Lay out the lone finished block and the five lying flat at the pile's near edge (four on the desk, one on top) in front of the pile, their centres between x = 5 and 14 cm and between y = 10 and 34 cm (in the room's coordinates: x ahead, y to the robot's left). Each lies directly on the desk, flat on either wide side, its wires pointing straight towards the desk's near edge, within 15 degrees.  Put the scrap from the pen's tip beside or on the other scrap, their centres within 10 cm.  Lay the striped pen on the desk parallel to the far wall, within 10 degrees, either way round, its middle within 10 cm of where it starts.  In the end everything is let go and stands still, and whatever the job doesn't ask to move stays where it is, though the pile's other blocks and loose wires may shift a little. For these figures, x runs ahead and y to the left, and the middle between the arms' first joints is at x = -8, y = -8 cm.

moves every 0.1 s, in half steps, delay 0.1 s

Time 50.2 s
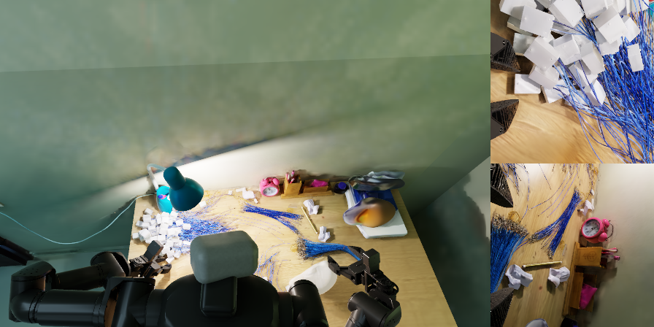C556 R598794347466558574592503540093e566775237 L421846345532586539577500436033e358723285

L503508510
L501504506500500500467
L501500506500500500467
L499500504500500500476
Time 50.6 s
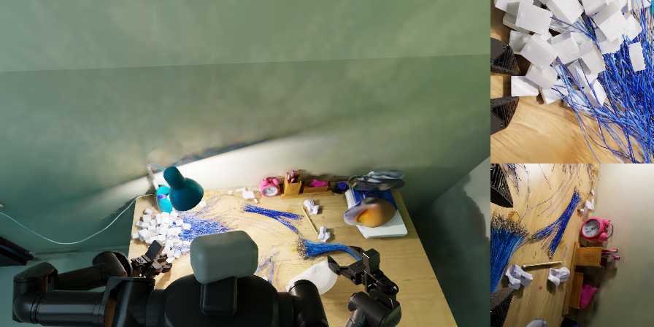C556 R598794347466558574592503540093e566775237 L422847346532586539577500436024e358725285

L499500504500500500477
L498500503500500500477
L499498504500500500477
L499498504
L499500504
L494498495
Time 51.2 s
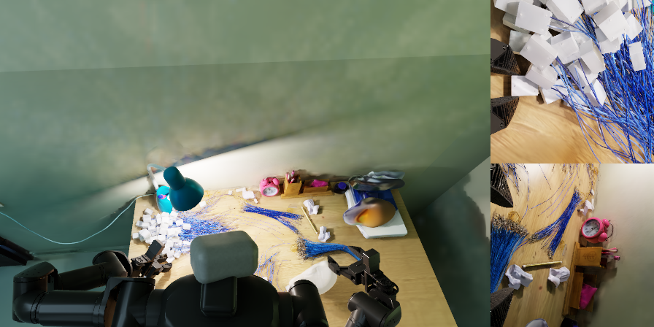C556 R598794347466558574592503540093e566775237 L422847346533586538577499436024e358725285

L489498484
L490500483
L494502478
L493498480
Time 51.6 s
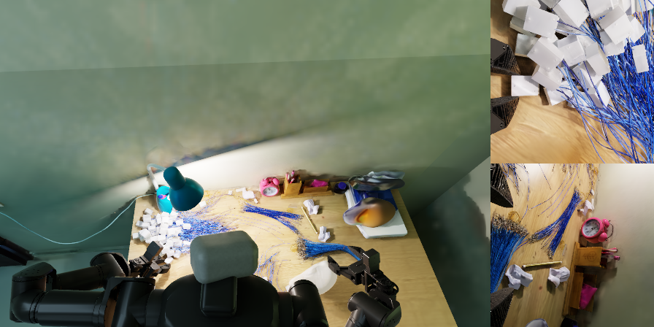C556 R598794347466558574592503540093e566775237 L420847345532586539577500436024e358723285

L491500478
L496490482
L499478484
L500476487
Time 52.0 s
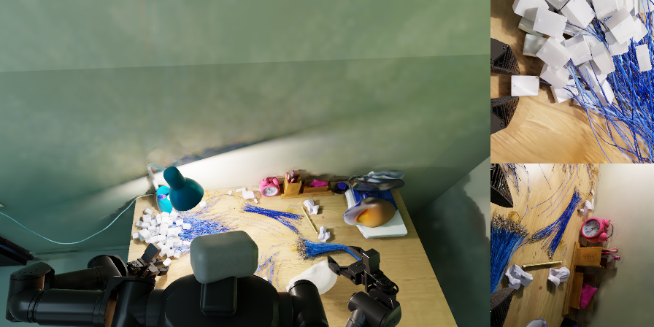C556 R598794347466558574592503540093e566775237 L419845342532586539577500436024e357719285

L498476489
L501474488
L502472491
L502482494
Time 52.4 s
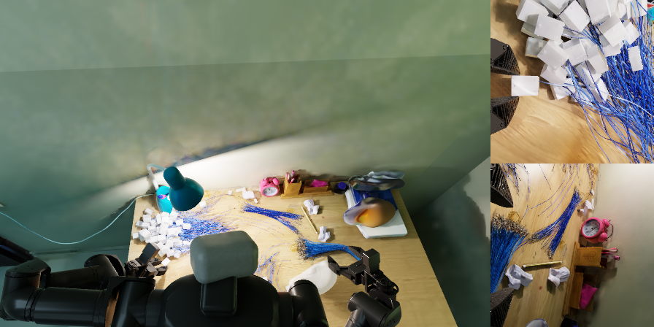C556 R598794347466558574592503540093e566775237 L418840341532586539577500436024e357714285

L501494496
hold
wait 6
L500500497500516500490
L501498496500532500490
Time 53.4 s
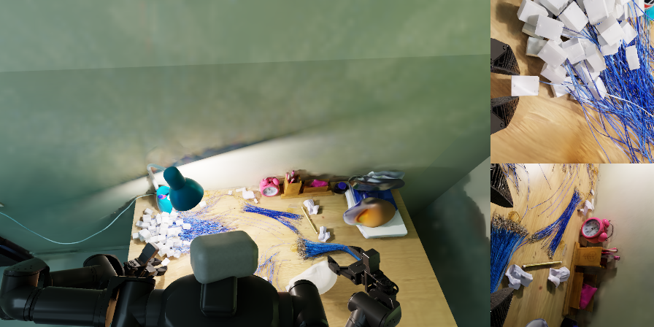C556 R598794347466558574592503540093e566775237 L420839339535586537574499432024e357712285

L493500500500536503490
L493500500500536503490
L494500498502538501490
L493500500502538501490
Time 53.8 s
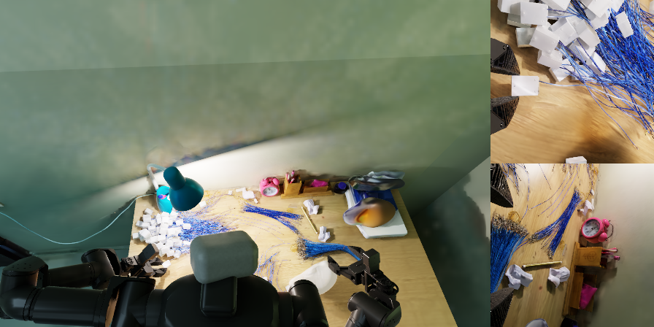C556 R598794347466558574592503540093e566775237 L420839338543586526552500415024e357711286

L493500500502538501490
L494498501500536500490
L496500499500536500490
L496500502502538501490
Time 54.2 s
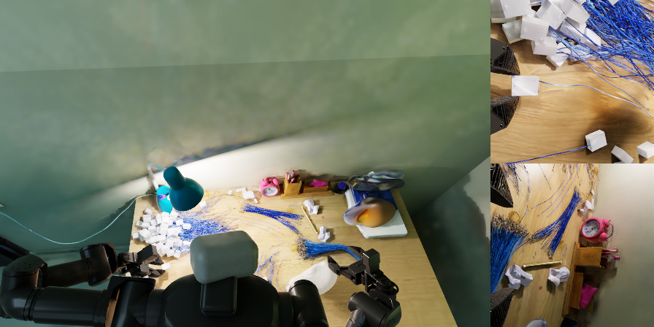C556 R598794347466558574592503540093e566775237 L419838336549586513526499404024e357712286

L497500500502538501490
L498500503501536498490
L498502503501536498490
L496502505502536501490
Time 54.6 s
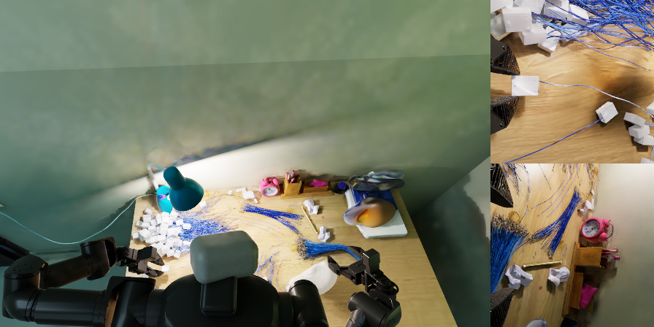C556 R598794347466558574592503540093e566775237 L418839335550586498498499400024e357717287

L499500504502536501490
L499498504501538498490
L498500506501538498490
L497500508503536500490
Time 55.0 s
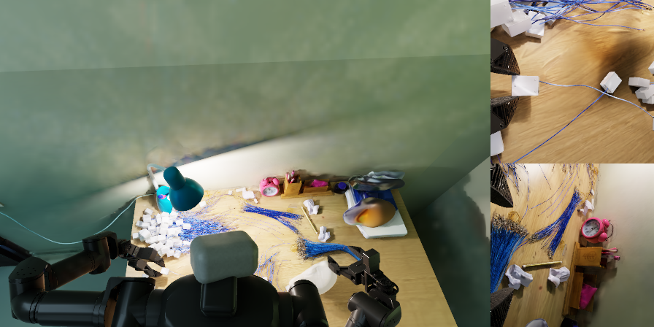C556 R598794347466558574592503540093e566775237 L418839333548586483469499405024e358725287

L500500507503536500490
L498500506501536498490
L500502507501536498490
L500502507503536500490
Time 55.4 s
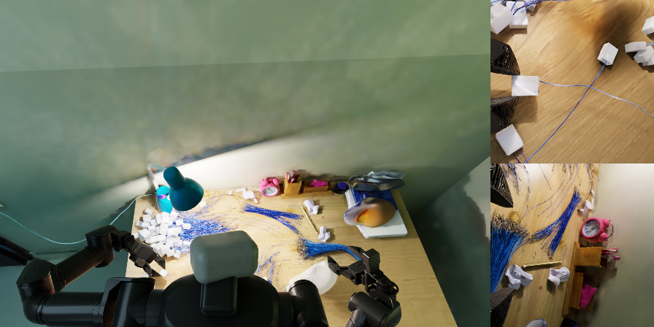C556 R598794347466558574592503540093e566775237 L417839332541586471444499417024e360734288

L502500507503536500490
L501500506501536498490e523556512
L501502506501536498490e525556516
L502504507502536497490
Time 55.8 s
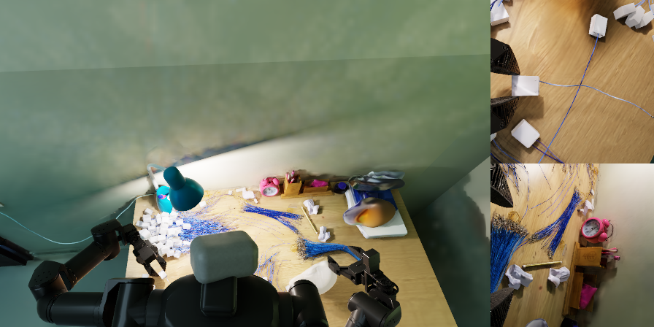C556 R598794347466558574592503540093e566775237 L417840331532586461424499435024e364744292

L501502506501538498490
L500504503500538500490
L503504502501536498490
L502504501501536498490
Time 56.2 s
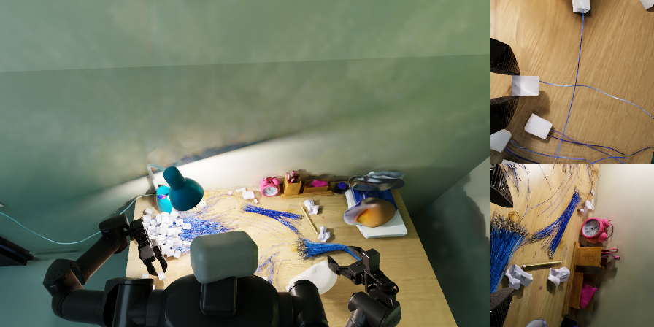C556 R598794347466558574592503540093e566775237 L417840330521586454409500459024e370752297

L500506500500538500490
L500506500500538500490
L503516502501524498490e515502534
L502524504502510501490e507494528
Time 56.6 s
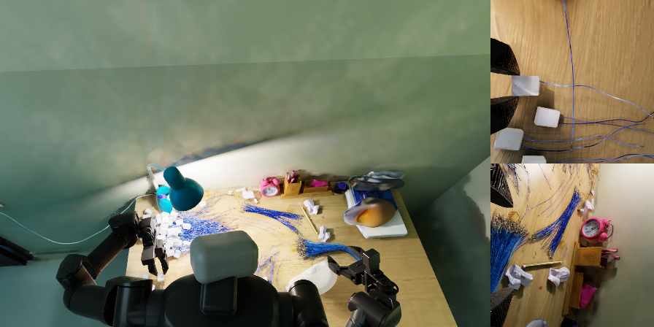C556 R598794347466558574592503540093e566775237 L417842330510586450402501482024e374756302

L494516501
L497512500
L500516503
L502516501
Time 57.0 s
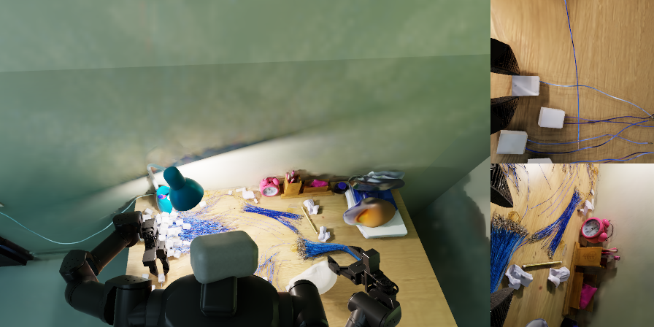C556 R598794347466558574592503540093e566775237 L416846330508587450401499484024e375755305

L502512501e502492514
L502508501498500499514e498490513
L495502504500500500511
L498500503500500500509
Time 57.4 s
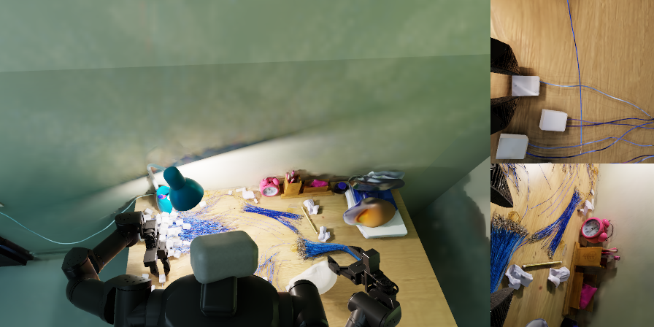C556 R598794347466558574592503540093e566775237 L416847330508586450401500484027e375755306

hold
hold
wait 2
L500488500
L500476500
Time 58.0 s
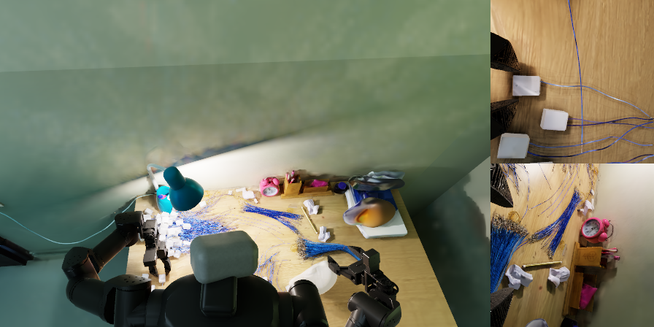C556 R598794347466558574592503540093e566775237 L416847330508586450401500484033e375754306

L499474502
L499474502502490501500
L500472500500480500500
L498468499500476500500
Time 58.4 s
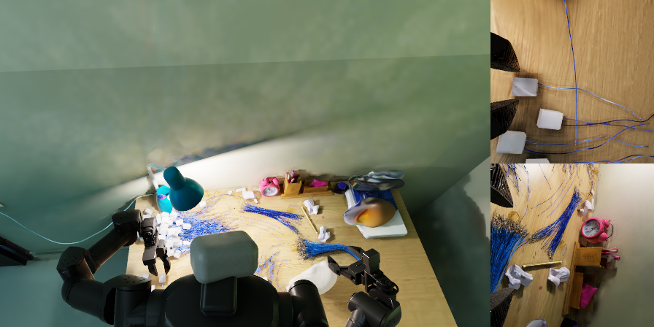C556 R598794347466558574592503540093e566775237 L417841330512586451403500477033e372751305

L498478499500484500500e477468488
L498490499502494501500e488480496
hold
hold
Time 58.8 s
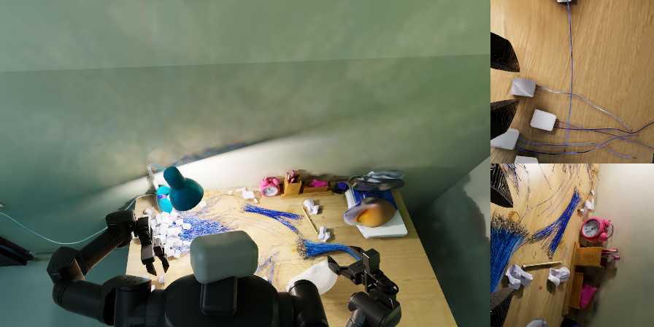C556 R598794347466558574592503540093e566775237 L417838330515586452405500470033e369747302

hold
hold
L508498509509496502508
L518496516518492503508
L522492517521492506506
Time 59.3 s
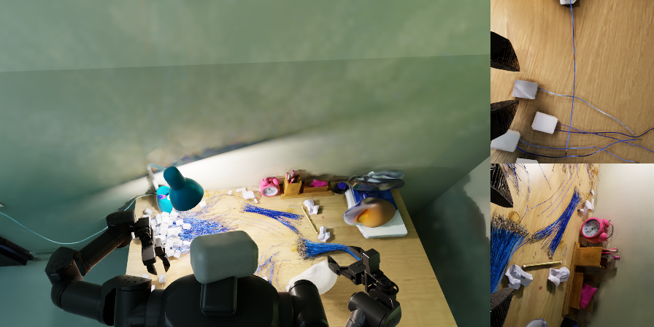C556 R598794347466558574592503540093e566775237 L418838332515589458406500467038e367745301

L522492517522492507500
L525492516522494507500
L524492515521494506500
L526494515521492506500
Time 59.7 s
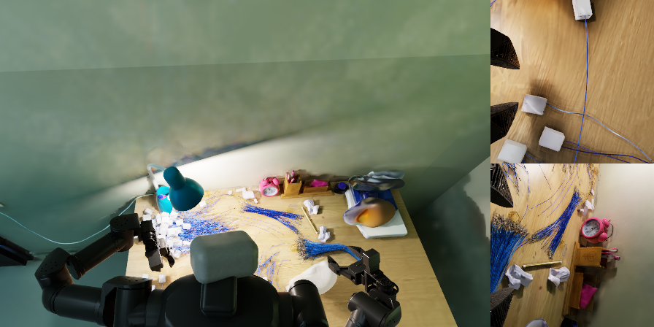C556 R598794347466558574592503540093e566775237 L422837336513595472407501462040e364741297

L524496515521492508500
L526496515520494507500
L526496515521492506500
L526498515521492508500
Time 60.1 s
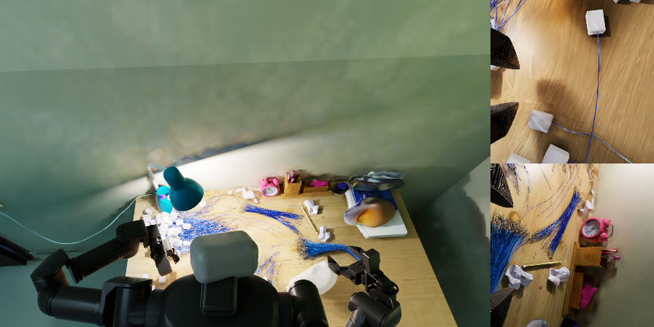C556 R598794347466558574592503540093e566775237 L427837341508599489410502456040e363740295

L526498512520492507500
L532500511518494506500
L529500512518492509500
L531500508518492509500
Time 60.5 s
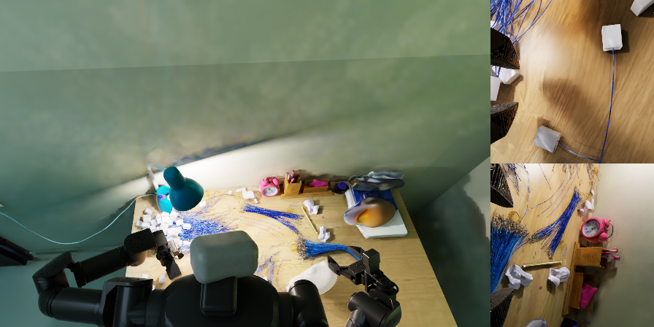C556 R598794347466558574592503540093e566775237 L431837345500600505413503450040e364743294

L531502506517494508500
L528504506515494506500
L525504506514494505500
L522504504511494506500
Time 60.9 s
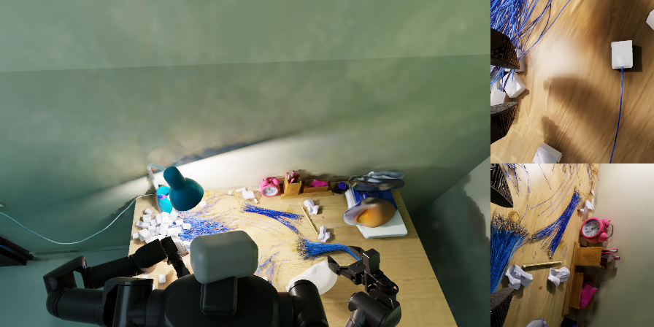C556 R598794347466558574592503540093e566775237 L435837348494598518416504447040e368750293

L520504503509496504500e523540492
L519504504509496504500
L515504506509494504500
L515504506509496504500
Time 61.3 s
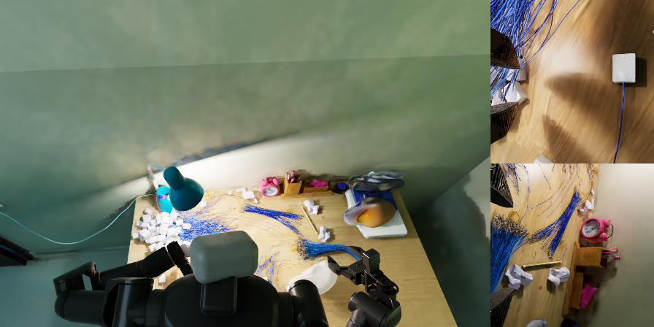C556 R598794347466558574592503540093e566775237 L438837350489596525417505444040e371757293

L513506502506496505500
L510506503505496504500
L509504502
L506504502503498502500
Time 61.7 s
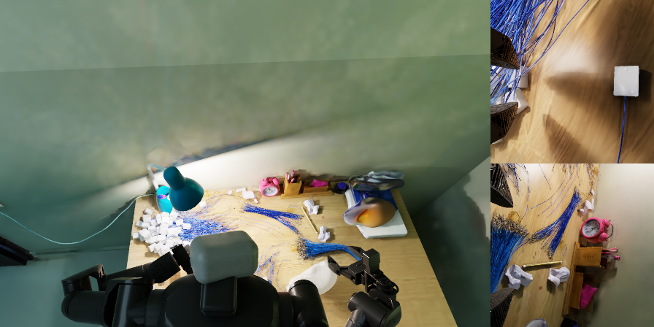C556 R598794347466558574592503540093e566775237 L440837351486595529418506443040e375761292

L505504504505498504500
L507506500505498504500
L507504500505496504500
L507504500502496504500
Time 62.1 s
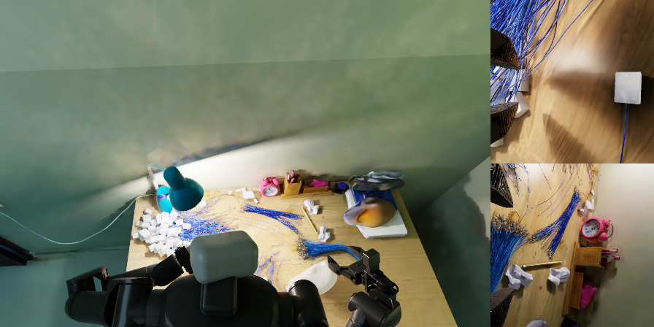C556 R598794347466558574592503540093e566775237 L441838352484593533419506442040e376763292

L507504500502498504500
L506504505505498504500
L506504505505498504500
L506504502503498502500
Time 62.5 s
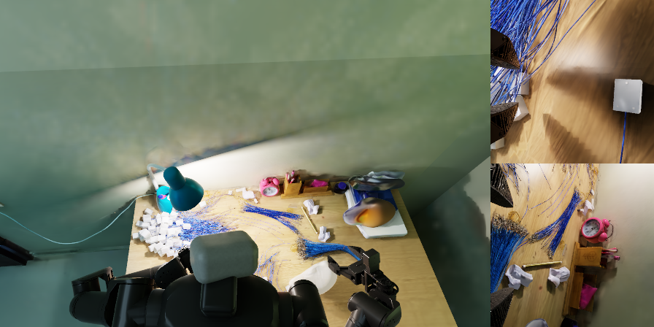C556 R598794347466558574592503540093e566775237 L442838353480591536420506440040e379767292

L506504502503498502500
L506504502505498504500
L506504499
L504504498
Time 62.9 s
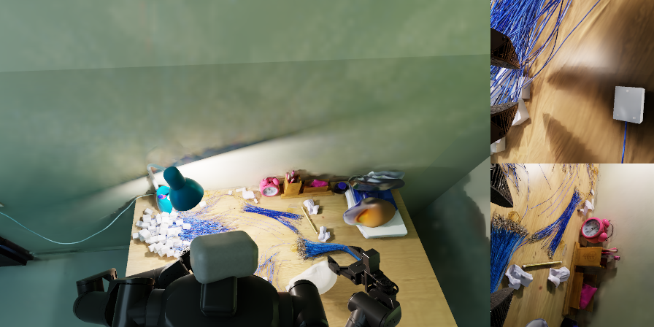C556 R598794347466558574592503540093e566775237 L443838354478590538420506440040e382769292

hold
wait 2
L494510505502496507500
L489518512505496514500
L489524512504496515500
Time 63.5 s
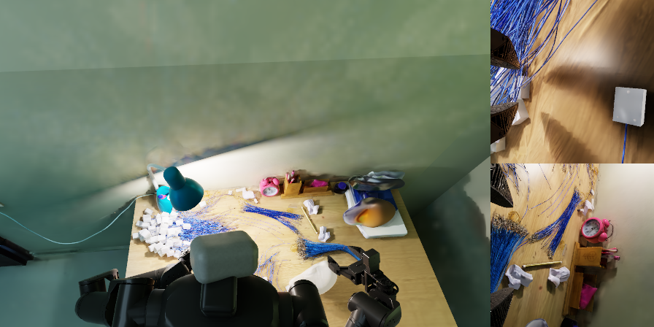C556 R598794347466558574592503540093e566775237 L442840355473588539421504438040e383770293

L491518508502498511500
L493518510
L493522512
L492522511
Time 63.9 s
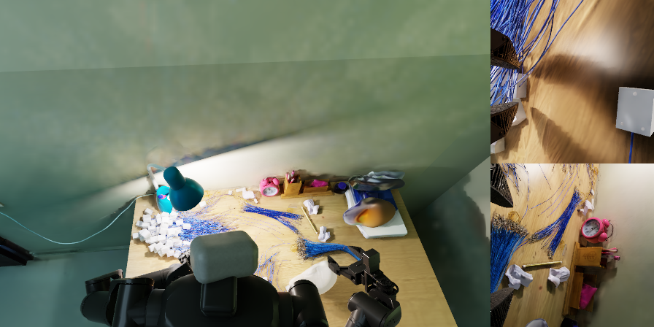C556 R598794347466558574592503540093e566775237 L440844357469586540422500438040e386772293

L493516510
L495512506
L495508506
L499504504500500500460
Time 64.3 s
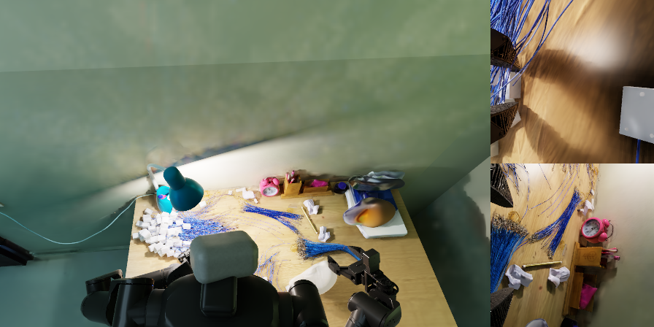C556 R598794347466558574592503540093e566775237 L439847358469586540422500438040e386773293

L499500504500500500460
L500500503500500500469
L500500503500500500470e502504491
L500500503500500500470
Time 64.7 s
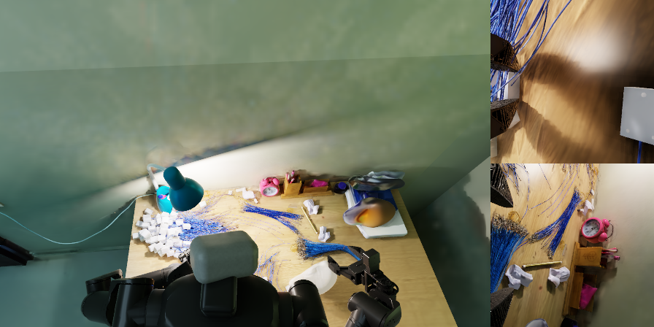C556 R598794347466558574592503540093e566775237 L439847358469586539422500438031e387773293

hold
hold
L505498494
L510498487
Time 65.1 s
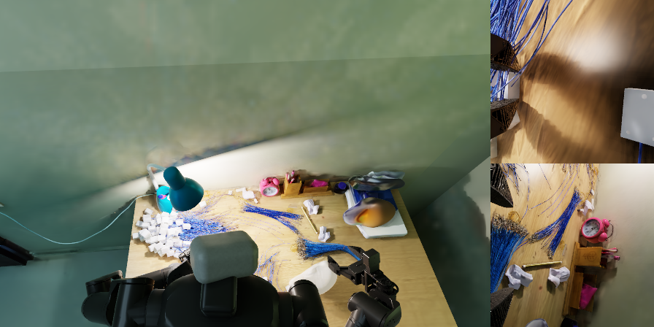C556 R598794347466558574592503540093e566775237 L439847358468586539422500438031e387773292

L510498487
L512496487
L511494486498500496490
L512494487
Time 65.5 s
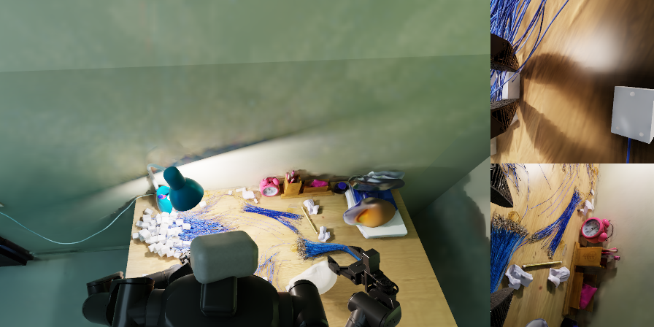C556 R598794347466558574592503540093e566775237 L441846356469587539422500438031e387773292

L509484492498502493490
L506476492496504489490
L504474498497504490490
L504472498497504490490
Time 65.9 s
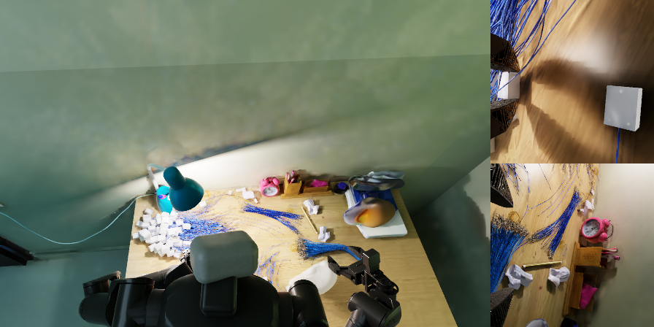C556 R598794347466558574592503540093e566775237 L442843354475589537421503439031e384771291

L506472495494504488490
L503472500497502490490
L500482503
L502494501
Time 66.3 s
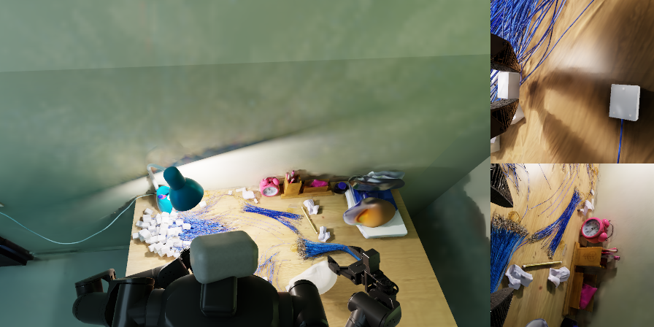C556 R598794347466558574592503540093e566775237 L443839353481591535420506440031e381768292

hold
hold
L499498494500516500490
L497498488500532500490
L490498483500538503490
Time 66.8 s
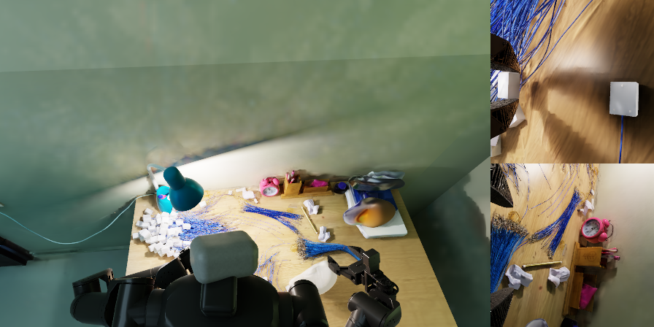C556 R598794347466558574592503540093e566775237 L444839353484592537416507446031e378766291

L492496481502540504490
L494496481502540504490
L492498481502538504490
L493498482500538503490
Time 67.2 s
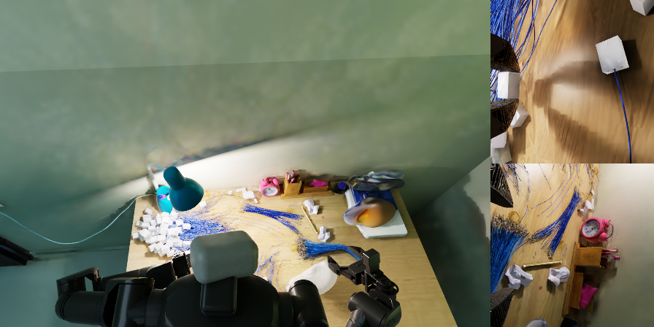C556 R598794347466558574592503540093e566775237 L443838349495591542403506475031e370755291

L492498481500538503490
L492498484503538502490
L490500483503540502490
L492500481502540504490
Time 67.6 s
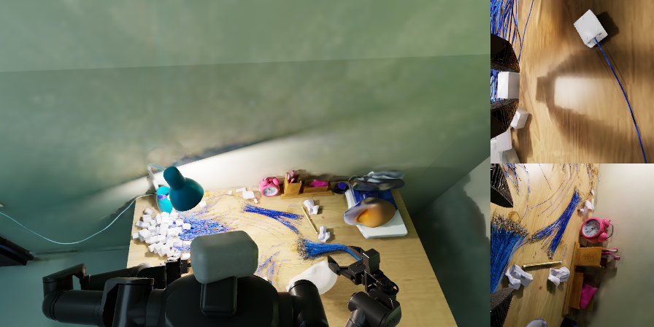C556 R598794347466558574592503540093e566775237 L442839346506590543400505503031e364745290

L490498483502538504490
L493498482502538501490
L492500484502538501490
L490502483503538502490
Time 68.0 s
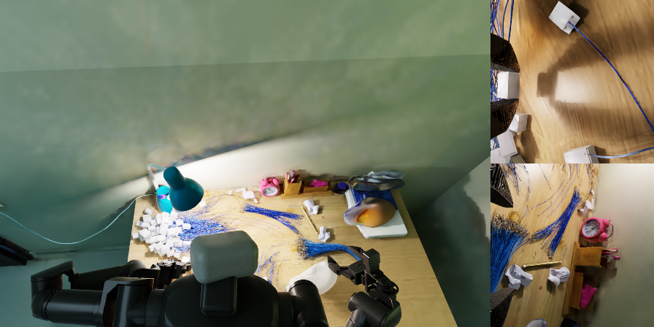C556 R598794347466558574592503540093e566775237 L441839342517590541405504531031e361737289

L493500482503538502490
L493502480502538501490
L493500482503538500490
L490502483502538501490
